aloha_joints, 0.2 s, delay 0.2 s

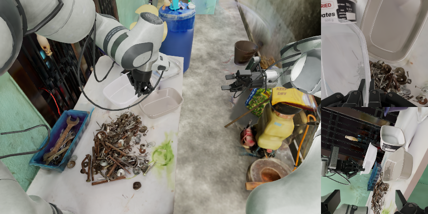R joints -21 53 0 -81 66 74 -67, 618 -265 175, -10 99 -11, 31 -7 -95, 88. L joints -35 7 10 -128 17 135 -4, 510 113 175, 12 18 -98, -55 -81 -22, 10. Camera -78 -21 739, 68 4 -74, 8 -100 1
[-0.606, 0.125, 0.170, -2.229, 0.297, 2.354, -0.071, 0.12, -0.367, 0.922, -0.001, -1.415, 1.152, 1.300, -1.172, 1.00]

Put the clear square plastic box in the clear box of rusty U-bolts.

[-0.642, 0.152, 0.121, -2.198, 0.301, 2.358, -0.034, 0.00, -0.367, 0.922, -0.001, -1.415, 1.152, 1.300, -1.172, 1.00]
